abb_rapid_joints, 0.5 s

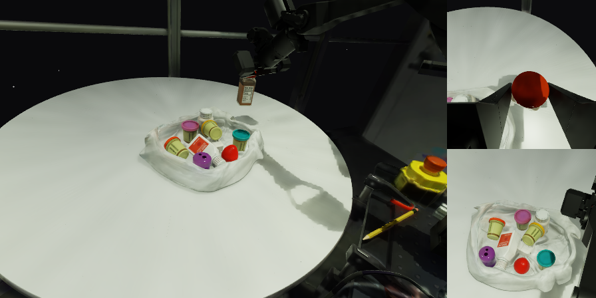R joints -18 127 103 -22 0 0, 563 -186 178, 65 -22 -72, -32 -95 0, 43. Camera 219 453 398, 43 -70 -58, -80 -59 12
MoveAbsJ [-18.3,127.0,103.1,-22.4,0.2,0.3], vmax, fine, tool0;
g_MoveTo 43.4;

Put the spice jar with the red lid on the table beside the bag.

MoveAbsJ [-22.4,137.4,104.4,-13.2,0.4,0.5], vmax, fine, tool0;
g_MoveTo 0.0;
